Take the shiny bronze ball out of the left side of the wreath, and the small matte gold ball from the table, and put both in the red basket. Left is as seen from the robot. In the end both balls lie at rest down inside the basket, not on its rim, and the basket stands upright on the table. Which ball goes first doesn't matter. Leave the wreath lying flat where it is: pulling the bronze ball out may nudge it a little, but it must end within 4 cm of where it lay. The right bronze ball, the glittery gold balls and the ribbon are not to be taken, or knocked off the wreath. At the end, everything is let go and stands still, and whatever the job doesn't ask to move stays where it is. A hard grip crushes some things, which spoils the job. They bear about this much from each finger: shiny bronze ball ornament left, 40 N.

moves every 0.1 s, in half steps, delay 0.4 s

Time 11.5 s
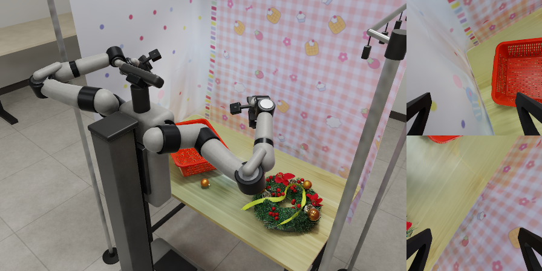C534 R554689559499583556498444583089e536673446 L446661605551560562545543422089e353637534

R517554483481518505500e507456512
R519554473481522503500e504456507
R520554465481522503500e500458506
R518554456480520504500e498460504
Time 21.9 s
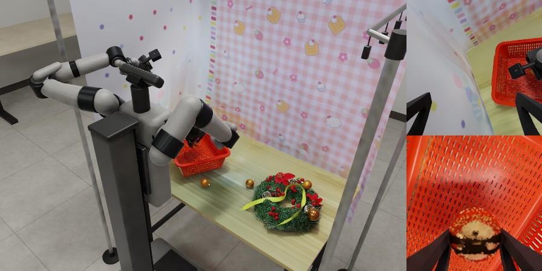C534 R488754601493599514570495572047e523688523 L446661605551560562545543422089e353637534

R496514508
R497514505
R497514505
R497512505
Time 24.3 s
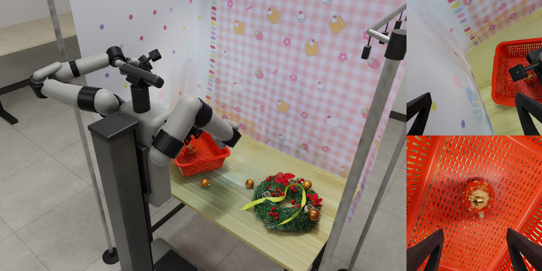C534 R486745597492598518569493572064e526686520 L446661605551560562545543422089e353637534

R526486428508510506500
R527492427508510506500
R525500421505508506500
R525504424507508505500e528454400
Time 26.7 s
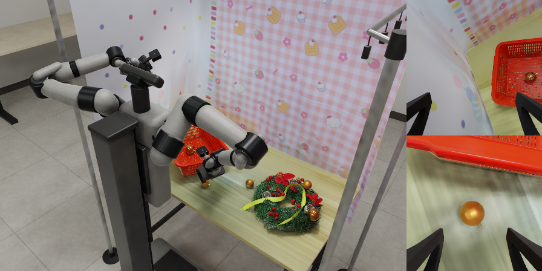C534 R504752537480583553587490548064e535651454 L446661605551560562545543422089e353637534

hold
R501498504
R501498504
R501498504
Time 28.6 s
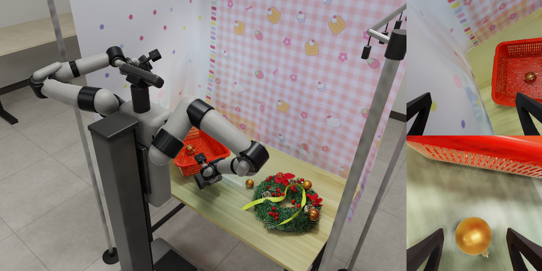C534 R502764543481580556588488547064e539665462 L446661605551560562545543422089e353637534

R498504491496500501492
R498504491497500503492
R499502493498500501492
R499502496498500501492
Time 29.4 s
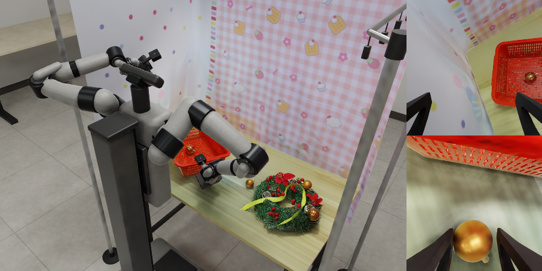C534 R502766544481581556588488547043e539668463 L446661605551560562545543422089e353637534

R500500500500500500495
R504482489496498498506
R509464477493496495500
R516438473489494493500
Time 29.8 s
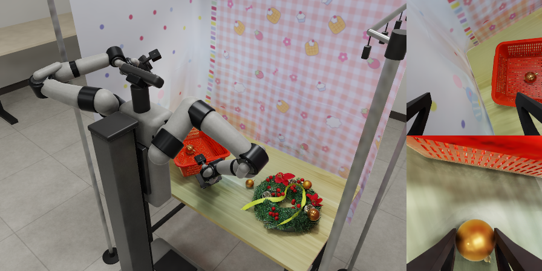C534 R502766544481581556588489547038e539668463 L446661605551560562545543422089e353637534

R524422472487494490500
R520414486487494490500
R516420497487494490500
R510452502494496492500
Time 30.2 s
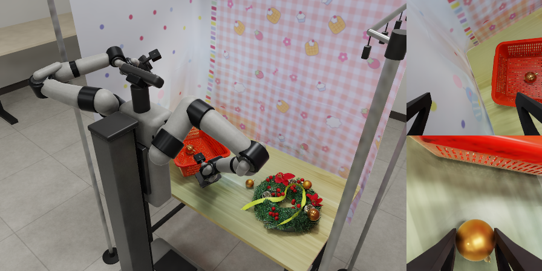C534 R501761540480583552587490549038e538662460 L446661605551560562545543422089e353637534

R507484502
R507502496
R506504498
R506504498
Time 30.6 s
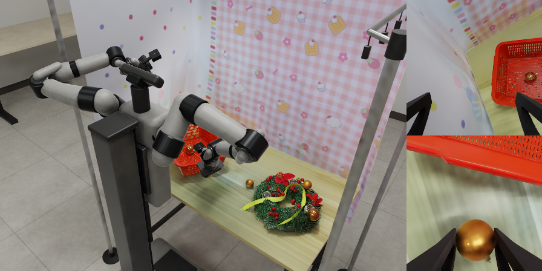C534 R503746538482588544583490554038e536649456 L446661605551560562545543422089e353637534

R504502499
hold
hold
hold
hold
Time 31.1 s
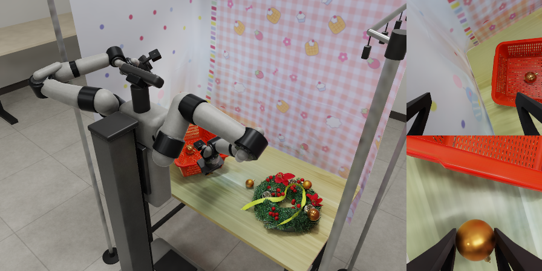C534 R504745538483588544583489554038e535648456 L446661605551560562545543422089e353637534

R497464524492494496500
R493428548485488492500
R480424579491484492500
R473458573490486495500e527504595
R473482567489488496500e521506605
R487482553496490493500
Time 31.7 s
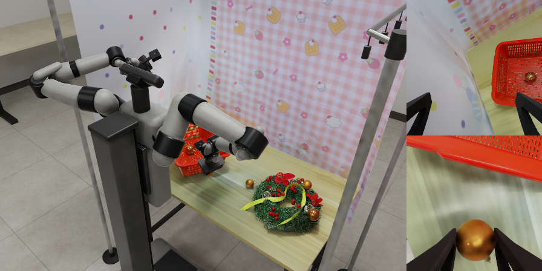C534 R505745536485591538584491554038e536648456 L446661605551560562545543422089e353637534

R484492558496490493500
R482510557489492493500
R476512577492490494500
R474508550495492497500
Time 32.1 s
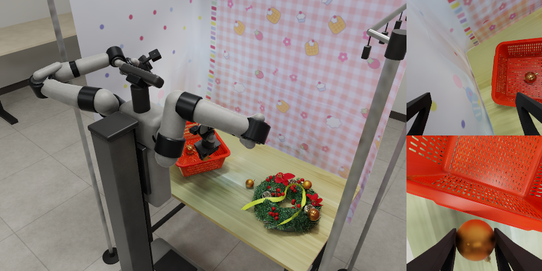C534 R501735550486595528578493562038e541648473 L446661605551560562545543422089e353637534

R476522543493492498500e488516570
R480536548489490496500e482520578
R478542558488488495500
R477524541493490495500
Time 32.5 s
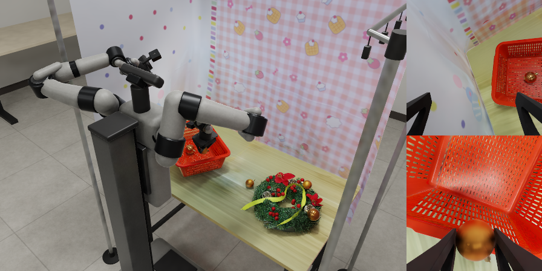C534 R499735564491597523573491568038e541653491 L446661605551560562545543422089e353637534

R480536530492492496500
R486556527488492495500
R487564532489490493500
R481542524493490498500
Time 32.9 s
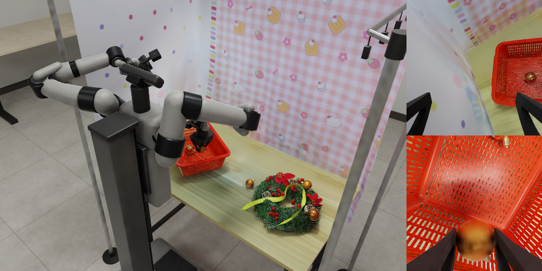C534 R497741574493598516569494572038e538657506 L446661605551560562545543422089e353637534

R484536516493492498500
R492536512495494497500
R490536506496494498500
R487528506497494500500
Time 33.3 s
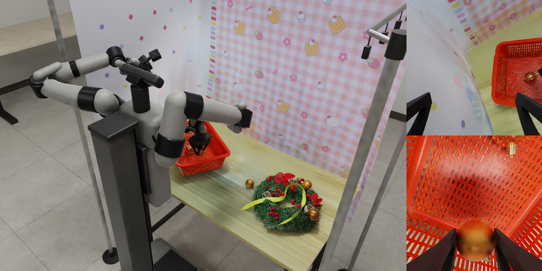C534 R496751579497600509566496575038e534661515 L446661605551560562545543422089e353637534

R490522506497494500500
R491518505
R491516505498496501500
R494516505
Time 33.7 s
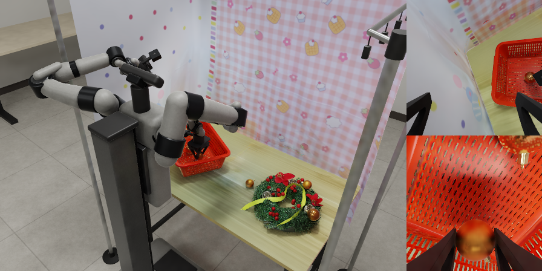C534 R495758581499600504563498578038e530664521 L446661605551560562545543422089e353637534

R494516505497496500500
R493516504
R491510502
R491504502501498502519
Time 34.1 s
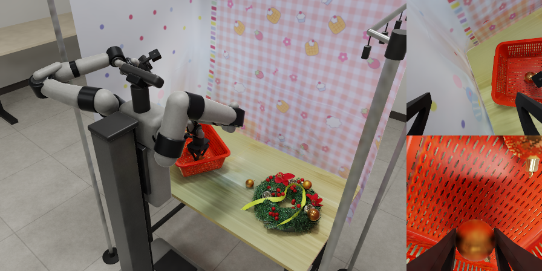C534 R495762581500600502562499579038e528666523 L446661605551560562545543422089e353637534

R494502502500498500519
R497500503500498500512
R497500503
hold
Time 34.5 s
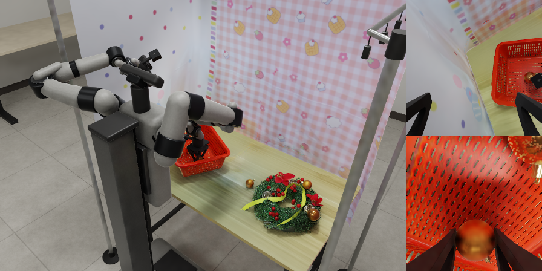C534 R494764581501600500561499579041e526667525 L446661605551560562545543422089e353637534

hold
hold
hold
hold
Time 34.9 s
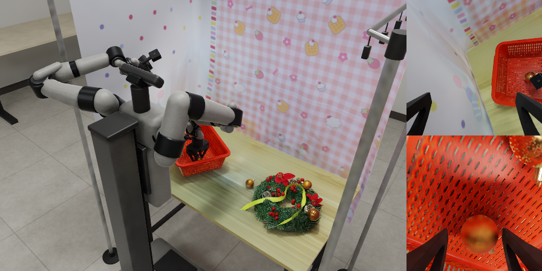C534 R494764582501600500561499580055e526667525 L446661605551560562545543422089e353637534

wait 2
R500476500
R500452500
R500424500
R507410499
R509404498
R506404498
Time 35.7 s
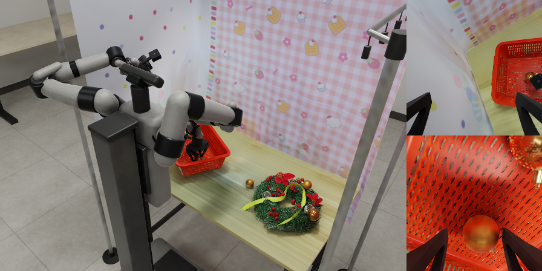C534 R493762582500600500559499580055e526665525 L446661605551560562545543422089e353637534

R507416496
R507426496
R506458495
R505484496
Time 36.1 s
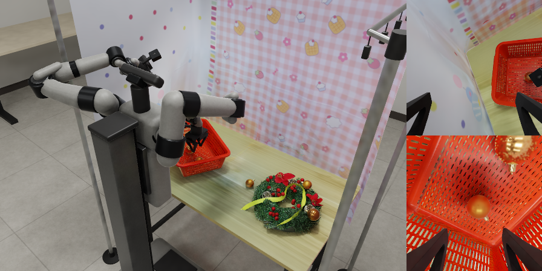C534 R492745582500600501559499581055e528655523 L446661605551560562545543422089e353637534

R502500493
R501500492
R501500492
R500500494
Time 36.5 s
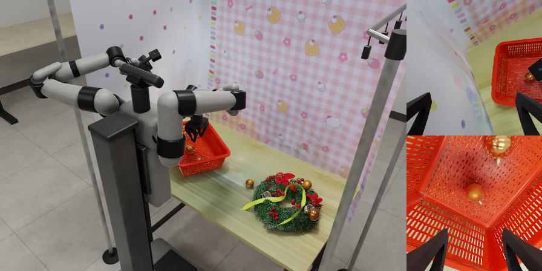C534 R493733583501600502559498581055e528646521 L446661605551560562545543422089e353637534

hold
hold
hold
hold
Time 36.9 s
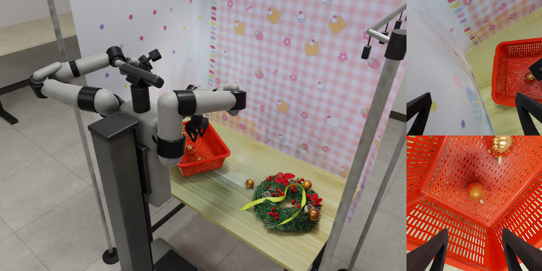C534 R493733582501600501560499580055e528646521 L446661605551560562545543422089e353637534

hold
hold
hold
hold
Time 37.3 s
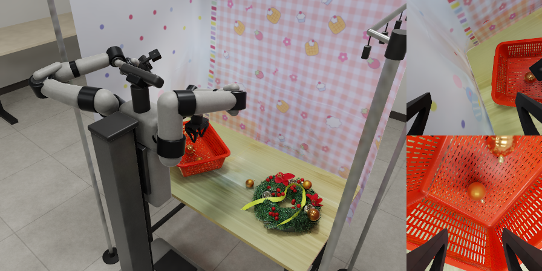C534 R493733582501600500560499580055e528646521 L446661605551560562545543422089e353637534

hold
hold
hold
hold
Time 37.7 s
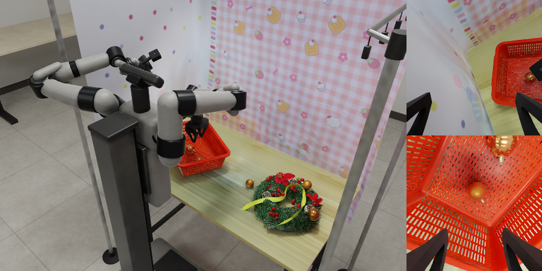C534 R493733582501600500560499580055e528646521 L446661605551560562545543422089e353637534

hold
hold
hold
hold
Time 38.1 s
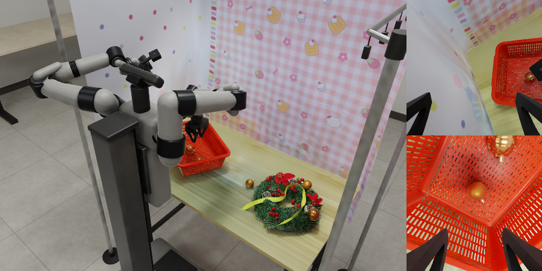C534 R493733582501600500560499580055e528646521 L446661605551560562545543422089e353637534

done
